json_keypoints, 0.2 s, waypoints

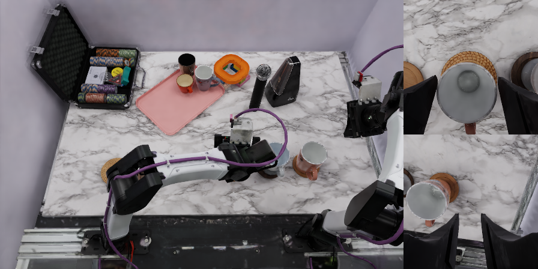R 267 -395 199, 48 10 -87, 18 -98 -1, 30. L 250 -60 85, 75 -5 -66, -6 -100 -1, 83. Camera -165 47 947, 49 -1 -87, -1 -100 0
{"right": {"points": [209.7, -407.4, 303.5, 262.4, -371.0, 199.1, 271.4, -419.8, 198.4]}, "left": {"points": [160.0, -55.1, 163.3, 247.1, -111.8, 84.3, 253.7, -9.2, 84.8]}}

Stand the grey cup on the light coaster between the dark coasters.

{"right": {"points": [209.7, -407.5, 303.5, 262.3, -371.0, 199.0, 271.3, -420.4, 198.3]}, "left": {"points": [172.6, -39.2, 219.2, 266.7, -104.0, 155.7, 271.2, -1.4, 142.1]}}
